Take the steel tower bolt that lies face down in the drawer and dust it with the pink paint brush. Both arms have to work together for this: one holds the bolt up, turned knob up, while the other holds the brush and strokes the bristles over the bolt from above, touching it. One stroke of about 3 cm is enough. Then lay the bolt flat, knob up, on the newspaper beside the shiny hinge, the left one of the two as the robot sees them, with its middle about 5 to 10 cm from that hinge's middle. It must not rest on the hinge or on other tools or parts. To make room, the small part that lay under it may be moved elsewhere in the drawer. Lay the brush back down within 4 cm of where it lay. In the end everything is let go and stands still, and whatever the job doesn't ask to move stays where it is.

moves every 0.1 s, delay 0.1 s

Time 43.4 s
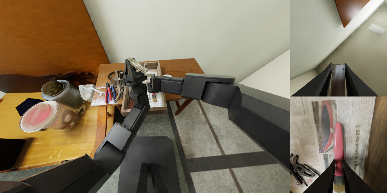C559 R513641346499598518600500506026e571561306 L481551328481417552436471429031e451607246

hold
hold
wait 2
R500489501 L501505505496500502490
R499478501500499501500 L502510511493501505490
R498465503501496505500 L501512511492502507490e481499501
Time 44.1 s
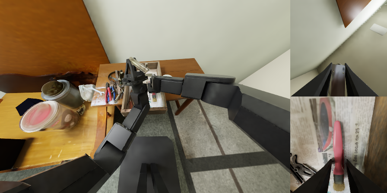C559 R513640346499599516600500505036e572560306 L483551330483418555436467431031e451607246

R500458505501494507500 L498513511491502507490e475498502
R506458505500494508500 L501510508493502508490
R504459505500493509500 L503505506496502505490
R501462504500494509500 L502503505496502503490
R502462504500494509500 L502504506496502504490
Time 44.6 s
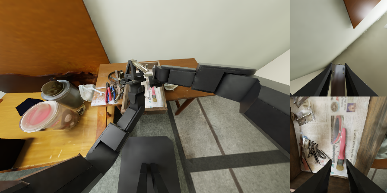C559 R512622347485598513598513515036e581551308 L483558336493426566439450438031e444607246

R501461504500493509500 L500504505496502504490
R504458505501494509500 L501505506495502504490
R504471505501497505500 L500501502498501502490
R503472503501497505500 L500500502498501502490
R500468501500494507500 L502503504496502503490e489497503
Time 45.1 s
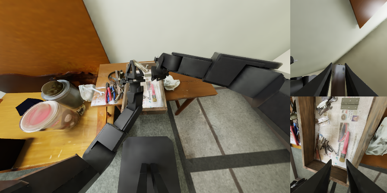C559 R511606348470595508593527524036e590543307 L484561340500432573442441444031e440606247

R502458504501494508500 L501504505496502504490
R506469507501497505500 L501500503498502503490
R502471504501496506500 L500499504498501502490
R499468500499495507500 L502501505497502503490
R502461502500495508500 L501502506496502504490
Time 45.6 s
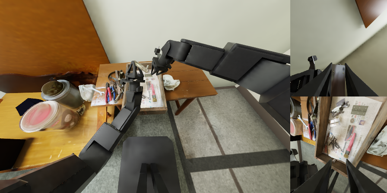C559 R510592349459591503587538531036e594539307 L484565343505437578444434450031e436605247

R504469505502497505500 L500499503498501502490
R501471502501496506500 L500498502499502502490
R496469496499493508500 L502500505497502502490
R497464500500494509500 L500501505497501503490e498500499
R496464500500495510500 L501500504497502503490e499500498
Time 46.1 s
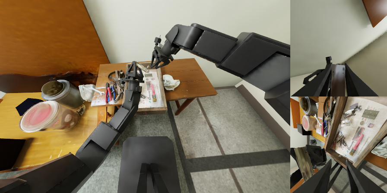C559 R508577348447585496577550539036e597535306 L485568346511444582448426457031e433605248

R494470498500495510500 L498501505497501502490
R494478497500495508500 L497501503498500502490
R497486498500497505500 L497500502
R496491498500498504500e502493500 L496497501500500500490
R495492496499497504500e501493501 L497496501
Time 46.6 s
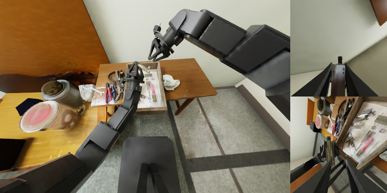C559 R504565345436576489565561545036e598534306 L487570348515449585450422462031e433604248

R497494497500497502500 L497496501e504502496
R497497498500498503500 L497495501500500500490e505502495
R497498497500498503500 L495497500
R497497497499499502500 L499496497
R496497497499499502500
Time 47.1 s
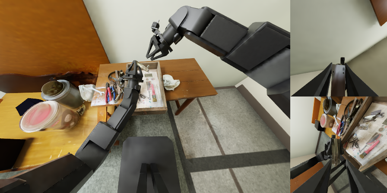C559 R501561344432572486559565548036e598533306 L485569348515449584450422462031e433605248

R494497496499498503500
R495499496499498502500
R497501498
R499502499 Le505502496
Le505502496
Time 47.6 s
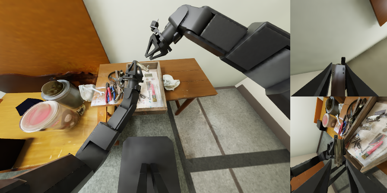C559 R500560343431570484557567548036e597533306 L485569348515449585450422462031e434605247

R499502499
R499502499
hold
hold
hold
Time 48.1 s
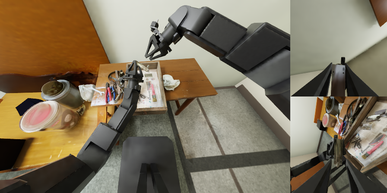C559 R500560343431570484557567548036e597534306 L485569348515449585450422462031e435605246

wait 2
R498502499500500500492
R496504498500500500492
R495506496500500499495
R495506496
R495506495
R495507494
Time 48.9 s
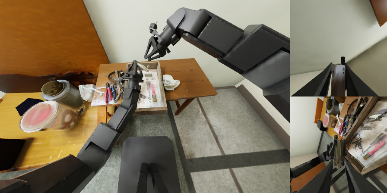C559 R498561342430570484557568547029e596534306 L485569348515449585450422462031e435605246

R495508493500499498494
R495508494501500497494
R494508494
R494508493
R495509493
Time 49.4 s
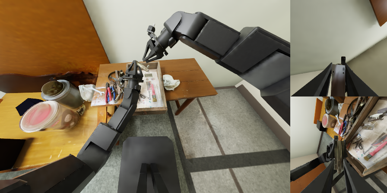C559 R496564341430570485558567546023e595535307 L485569348515449585450422462031e435605246

R497508494
R497507494
R496508495
R494509494
R494510494
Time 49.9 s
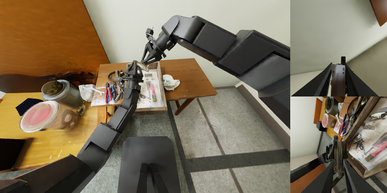C559 R494566340430570485558567546023e594537307 L485569348515449585450422462031e435605246

R496508495
R497508495
R496508495
R495509494
R494509494
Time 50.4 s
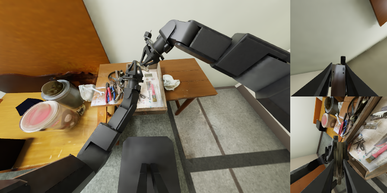C559 R492568339431570485558567546023e593538307 L485569348515449585450422462031e435605246

R496508494
R497507494500499498477
R498507494500498498477 L502499500
R497505494500498498487
R497505494500498499487
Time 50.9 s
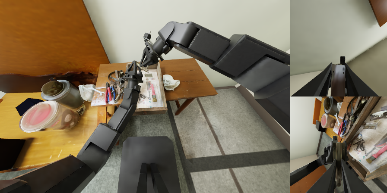C559 R491569339431571486559567546013e592539307 L485569348515450585450422462031e435605246

R500500500500500500487
R500500500
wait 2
L500499500500500501530
L500499500500500500530
L500499500500500500527
R501497501 L500502502499500500508
R501496502 L499502501
R501497501 L500502501
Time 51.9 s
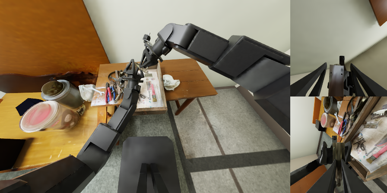C559 R491571338431571485559567546013e592539308 L485569348515449585450422462058e435605245

R501499501 L500502501
R502499502 L497506494499498501500
R502500502 L495510487497497502500
R502506509503501497490 L491512483496497503500
R503511515504502494490 L487514482495497503500
R503519522506502491490 L483510487496496503500
R502523528508503490490 L482505491496495503500
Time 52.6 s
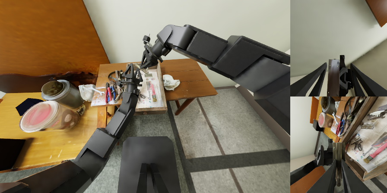C559 R492574341435575488562562548013e591539308 L482573343513454588454419464058e433606240

R502516521505502494490 L486502494498497502500
R503519520504502494490 L487501494499498502500
R505524525506503493490 L486505495497497502500e497501486
R504528525505503492490 L484506494496496503500e497501484
R504529524505503492490 L484504494497496502500
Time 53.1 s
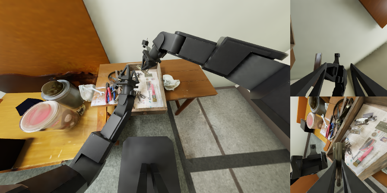C559 R493584350444583498570549552013e586538310 L477574342510459591459415466058e429606236

R504531524505503492490 L485502495497496502500
R505532523504503493490 L483502497497496503500
R505534522504503493490 L483502497497497503500
R506537521504503492490 L482502497497497503500
R506537519504503493490 L482502497497496502500
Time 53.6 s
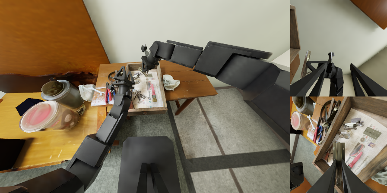C559 R494598360454588508576535555013e578540313 L471575341507464593465412469058e427605233

R504536519504503493490 L482502498497496502500
R505537519504503492490 L483502499497496502500
R504536518504503492490 L482501499497496502500
R504537515504503492490 L482501500497497502500
R504537515505503492490 L482501500497497502500
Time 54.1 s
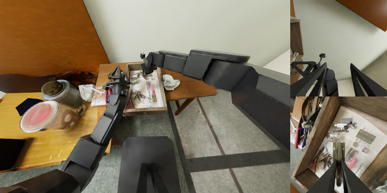C559 R494614368464592516581522555013e568544314 L464575342503469595470409471058e423604232

R504535513504503492490 L482501500497496503500
R503524509502502494490 L488500499498498501500e499500493
R503519508503502495490 L490499498499499501500e501501493
R504518508504502495490 L489501497498497500500
R503518506503502495490 L492503497498498500500
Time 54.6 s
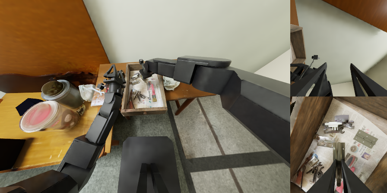C559 R494627372473594523583511554013e558548313 L458575343500473596474407474058e421603231

R502516504502501496490 L493502497498498501500
R502514503501501496490 L493503498
R503511505502502497490 L494501497
R503510506502502497490 L494502497
R503510504501501497490 L493502497
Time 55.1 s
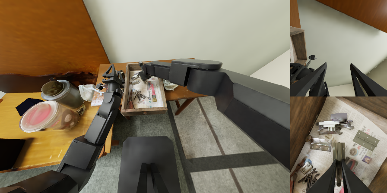C559 R493632374478594526585505553013e553550313 L457575343499474597475407475058e421603230

R503510503502501497490 L493503497498498501500
R503508503502501497490 L493503497e502501493
R503506502 L496501497
R503503503 L496502497
R503501503 L499503497
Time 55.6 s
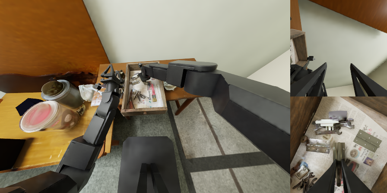C559 R493635374480594528585503552013e550552312 L455575343498475597476406476058e420603230

R503501503 L499503497
R503501502 L499502498
R503501502
R502501501
hold
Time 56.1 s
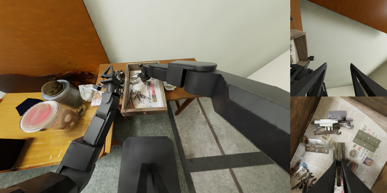C559 R494635375481594528585502552013e549552312 L454575343497476597476406476058e421603229

hold
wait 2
R500503500
R499506500
R500507499
R500507499
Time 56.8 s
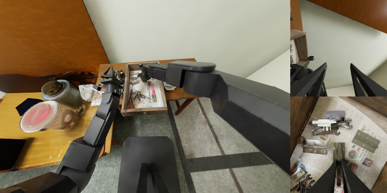C559 R494636375481594529586501552013e549552312 L454575343497476597476406476058e421603229

R500507500
R501507500
R501507499
R501507499
R501506500
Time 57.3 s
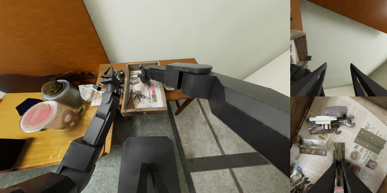C559 R494640375481594529585501552013e546553311 L454575343497476597476406476058e421603229

R501506500
R501508498
R502508497
R503507496
R500500500500500500490
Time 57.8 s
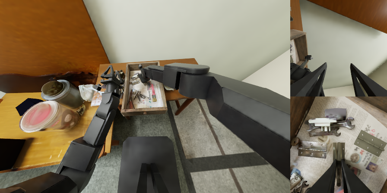C559 R493640376481593530585501552013e544554311 L454575343497476597476406476058e421603229

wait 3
R500500499500500500516
R500500499500500500516
R500501499500500500514
R500501500
hold
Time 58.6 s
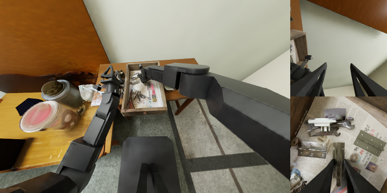C559 R493640376481593530586501552027e546553311 L454575343497476597476406476058e421603229

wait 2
R501486498
R502472497
R505458495
R513449500
R516446494
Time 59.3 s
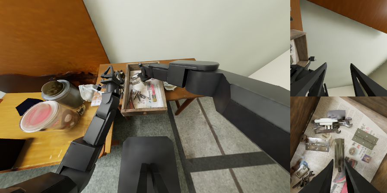C559 R495632374483594529586499551027e553550313 L454575343497476597476406476058e421603229

R516445487500498503500
R515443484500497503500
R517441485501499503500
R508461491501499503500
R500481495500498503500
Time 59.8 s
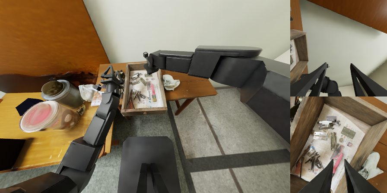C559 R505608369484594530586498552027e573539314 L454575343497476597476406476058e421603229

R497495498
R498498499
R499498499
R499498499
R499497500
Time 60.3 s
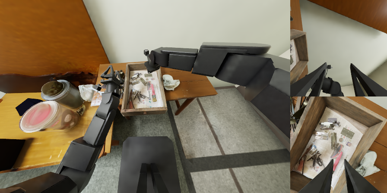C559 R506606368482594530585499552027e575537314 L454575343497476597476406476058e421603229

R499498500
hold
hold
hold
hold
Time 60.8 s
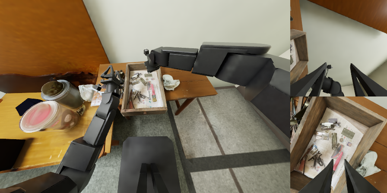C559 R505605368482594530585500552027e576537314 L454575343497476597476406476058e421603229

hold
hold
hold
hold
hold
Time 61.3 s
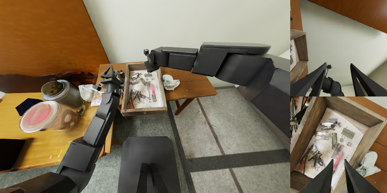C559 R505605368481594530585500552027e576537314 L454575343497476597476406476058e421603229

hold
hold
hold
hold
hold
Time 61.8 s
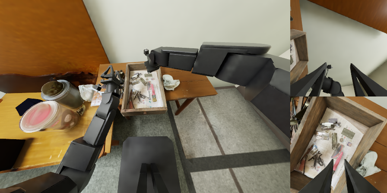C559 R505605368481594530585500552027e576537314 L454575343497476597476406476058e421603229

done
